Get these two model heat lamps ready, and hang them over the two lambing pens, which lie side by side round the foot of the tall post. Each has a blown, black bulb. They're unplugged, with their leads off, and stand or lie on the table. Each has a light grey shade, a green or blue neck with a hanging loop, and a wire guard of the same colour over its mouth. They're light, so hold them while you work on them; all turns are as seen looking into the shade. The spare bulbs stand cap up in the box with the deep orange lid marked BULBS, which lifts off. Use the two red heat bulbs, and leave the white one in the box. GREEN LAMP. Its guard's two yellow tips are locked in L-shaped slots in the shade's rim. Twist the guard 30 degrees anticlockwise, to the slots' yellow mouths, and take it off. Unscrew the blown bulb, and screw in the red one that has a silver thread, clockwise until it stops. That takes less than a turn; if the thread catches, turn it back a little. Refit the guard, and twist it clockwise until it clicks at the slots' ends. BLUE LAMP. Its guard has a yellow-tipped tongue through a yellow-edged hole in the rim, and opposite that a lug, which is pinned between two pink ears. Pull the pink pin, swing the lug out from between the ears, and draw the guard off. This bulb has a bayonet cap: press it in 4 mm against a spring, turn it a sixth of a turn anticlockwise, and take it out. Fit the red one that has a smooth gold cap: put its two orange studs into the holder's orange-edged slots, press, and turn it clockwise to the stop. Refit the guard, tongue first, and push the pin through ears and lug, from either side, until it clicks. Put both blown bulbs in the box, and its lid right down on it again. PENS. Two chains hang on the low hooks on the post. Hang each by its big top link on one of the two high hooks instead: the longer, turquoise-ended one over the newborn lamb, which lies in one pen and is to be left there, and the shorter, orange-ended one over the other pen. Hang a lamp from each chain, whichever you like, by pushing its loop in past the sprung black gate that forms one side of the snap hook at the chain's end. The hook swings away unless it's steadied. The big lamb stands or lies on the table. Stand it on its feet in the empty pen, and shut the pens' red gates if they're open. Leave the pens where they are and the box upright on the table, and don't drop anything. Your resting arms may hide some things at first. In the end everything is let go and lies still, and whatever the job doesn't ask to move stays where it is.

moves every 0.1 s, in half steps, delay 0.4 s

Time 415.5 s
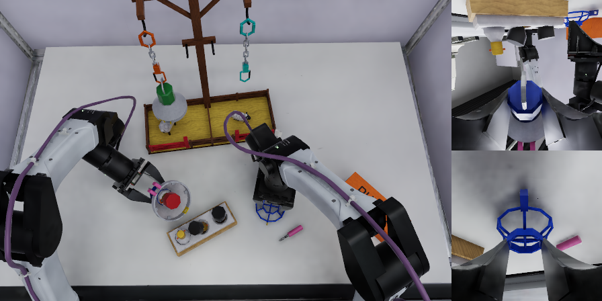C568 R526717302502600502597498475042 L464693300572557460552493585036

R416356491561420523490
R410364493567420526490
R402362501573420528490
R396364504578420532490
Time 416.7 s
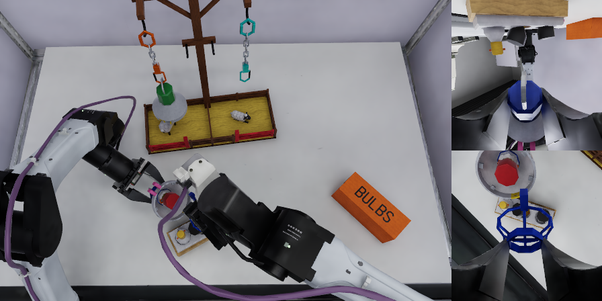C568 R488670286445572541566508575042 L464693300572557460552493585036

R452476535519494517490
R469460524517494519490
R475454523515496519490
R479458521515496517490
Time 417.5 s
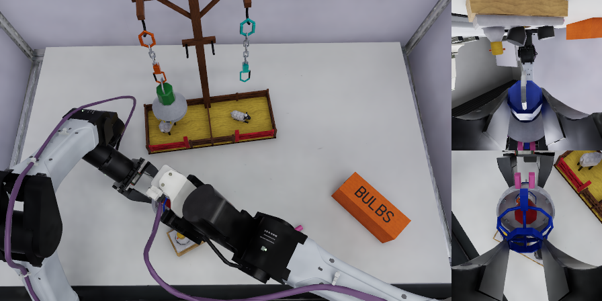C568 R476672291434560544554497584042 L464693300572557460552493585036

R496480506504500506490
R498484504
R500488504
R502490502
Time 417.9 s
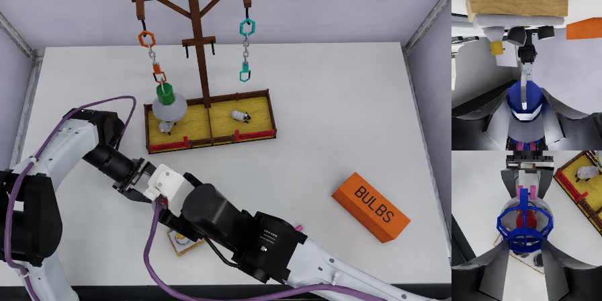C568 R474669292430556545552496585042 L464693300572557460552493585036

R502490502
R502490500
R500490500
R500492500
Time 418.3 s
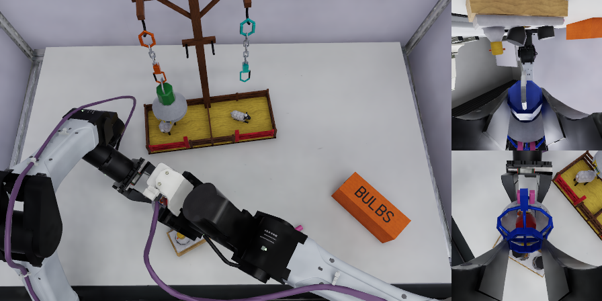C568 R473669292429554546552496585042 L464693300572557460552493585036

R500496498
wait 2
R502504498
R502504498
R502504498
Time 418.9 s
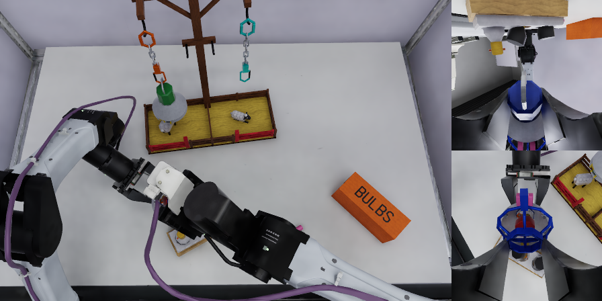C568 R473667293429553546552496585042 L464693300572557460552493585036

R502504498
R502504498
R498512502 L496500504
R496518504 L492498508500498502490
R496518504 L492498506
R494524504500502500490 L492500502
R492528506 L492502498
R492532506 L492504498
R492540506 L492504498
R490544505 L494502498
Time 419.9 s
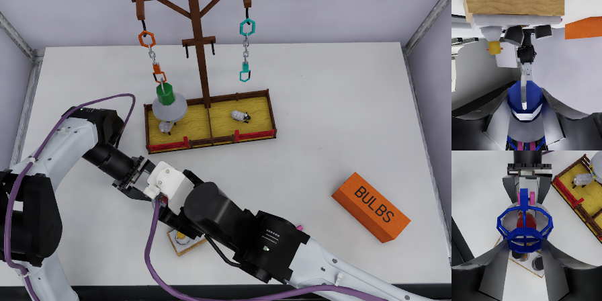C568 R473667293429553546552496585042 L464692301572558461552492585036

R490546505498504496490 L496504498
R492544506 L498504498
R492544504496504496490 L498504498
R496546506496504494490 L498504498
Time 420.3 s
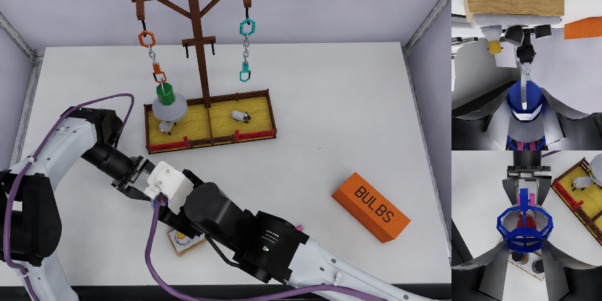C568 R472667293428551547552496585042 L464692301572558462551492585036

R496544504496504494490
R498544504496504494490
R498544504496504494490
R500540504496504494490
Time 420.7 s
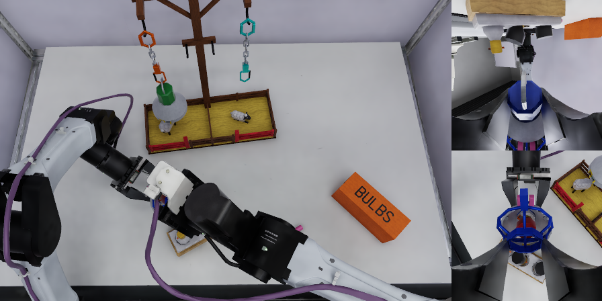C568 R472667294427550547553496585042 L464692301572558461551493585036

R500524504
R498504502
R498494502
R498494500
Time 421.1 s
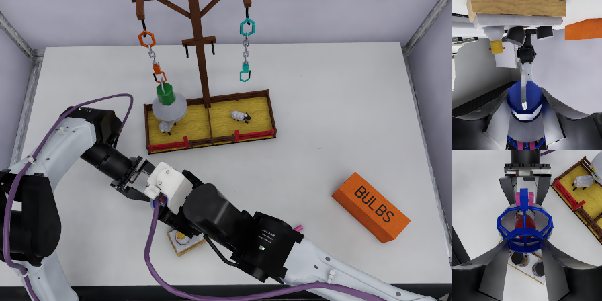C568 R472671294429551548553496584042 L463692301572558461552494585036

R500496498
hold
hold
hold
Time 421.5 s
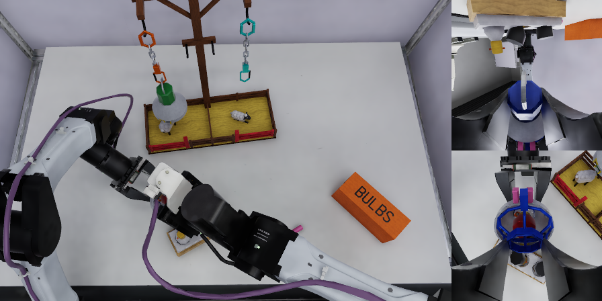C568 R472673295430552548554496584042 L463692301572558461552494585036

hold
hold
L502500500
L504500500
L504500500
L504500500
L504500500
L504500500
L504500500
L504500500
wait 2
L504500502
L506498504500500498490
L506498504
L504498502
L504496502
L504494504
L504494504
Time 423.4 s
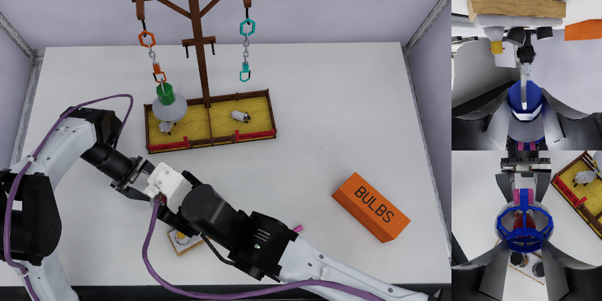C568 R472673295430552548554496584042 L463693301572558461551494586036

L504494504
L504494504
L504496502
L502496502
hold
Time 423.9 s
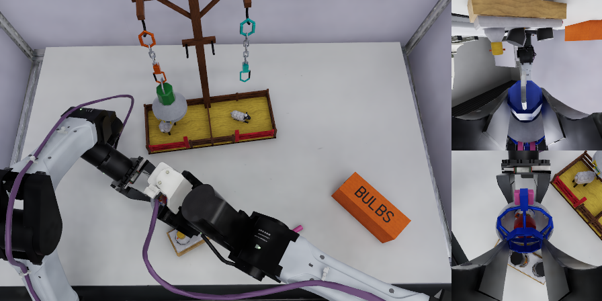C568 R472672294430552548554496584042 L464693301571558460552495586036

hold
hold
hold
L500500498
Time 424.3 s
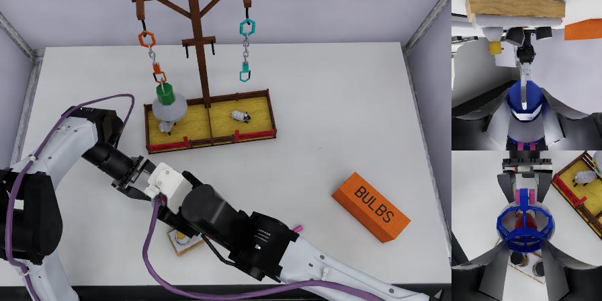C568 R472672294430552548554496584042 L464693301572557461552494585036

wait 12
L498498494
L496498494
L496498496
L498496498
L498494500
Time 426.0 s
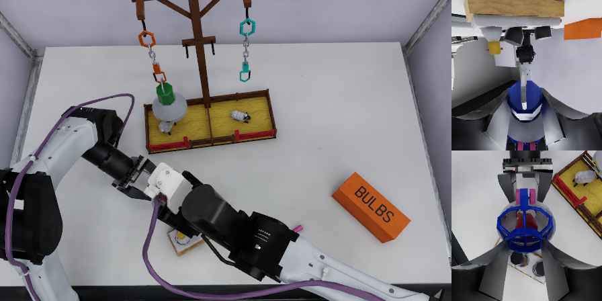C568 R472672294430552548554496584042 L464693301572557461551494586036

L498494500
L498494500
L498494500
L498496500
L498496500
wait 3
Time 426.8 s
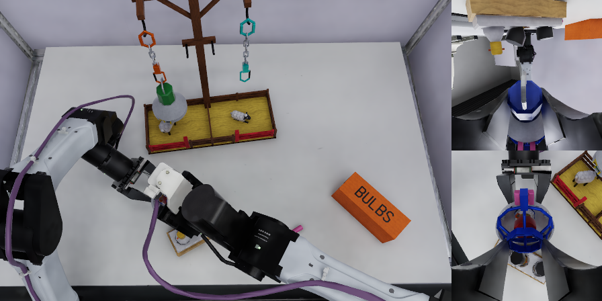C568 R472672294430552548554496584042 L464693301572557461551494586036

hold
R502504500
R506508500
R508512500
R510508501
R508504502
R508502502
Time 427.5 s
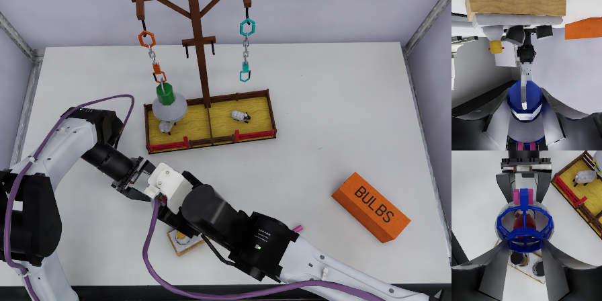C568 R472673294430553548554496584042 L464692301572557461552493585036

R506502504
R506502504
R506502504
R506502504
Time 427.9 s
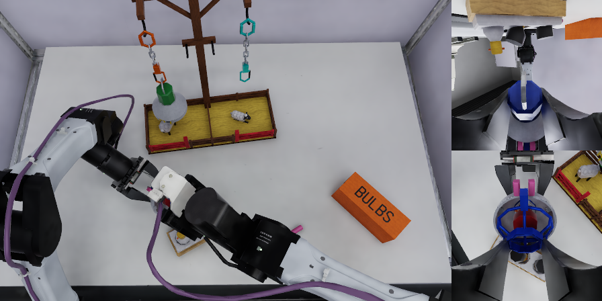C568 R473675293430553547554496584042 L464693301572558461552493585036

R506502504
R506502504
R506502504
R504502502
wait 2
